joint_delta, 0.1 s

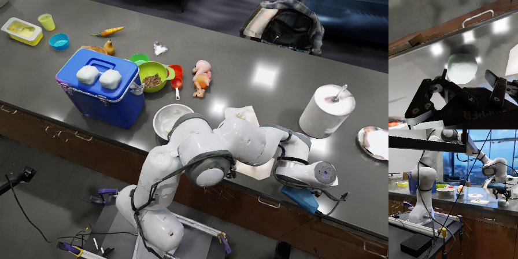R joints -20 24 -38 -119 44 143 -66, 365 -516 53, 26 -8 -96, 38 92 3, 88. Camera -138 -203 1141, 49 16 -86, 32 -95 0

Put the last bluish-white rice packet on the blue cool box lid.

R477546531519543533469501
